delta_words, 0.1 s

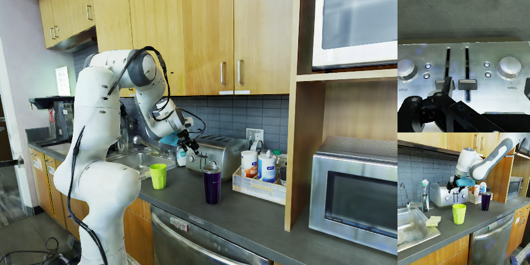R -48 328 1166, 37 85 37, -70 -1 72, 86. Camera 485, -1 18 98, 100 3 0

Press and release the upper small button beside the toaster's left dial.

R left 14 near 10 tipnear 1 ccw 3
